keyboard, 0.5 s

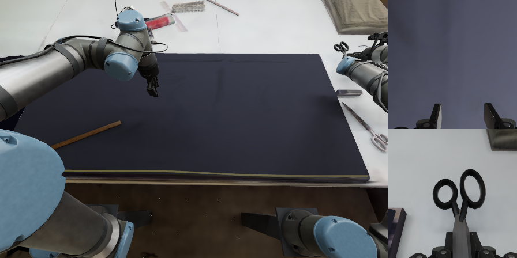R 845 688 761, 1 69 72, 100 0 -1, 22. L -174 610 476, 0 100 1, -5 -1 100, 52. Camera 762, -1 91 42, 100 1 0

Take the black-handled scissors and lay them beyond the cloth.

R> x22 L> a240 f24 s43 q9
